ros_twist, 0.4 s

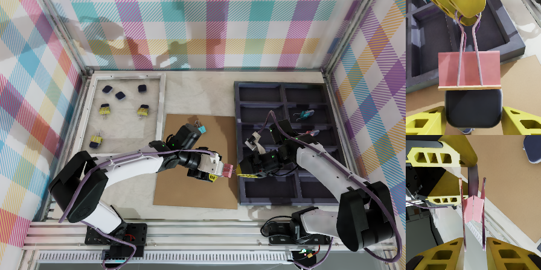R 167 -108 149, -13 83 -55, 15 -53 -83, 16. L 194 -30 116, -2 -75 -66, -93 26 -27, 45. Camera -167 10 960, 51 0 -86, 0 -100 -1

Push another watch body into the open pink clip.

right_twist: {linear: {x: 0.000, y: 0.000, z: 0.000}, angular: {x: 0.00, y: 0.00, z: 0.00}}
right_gripper: {position: 0.000}
left_twist: {linear: {x: -0.008, y: -0.017, z: 0.008}, angular: {x: 0.01, y: 0.00, z: 0.02}}
left_gripper: {position: 0.033}
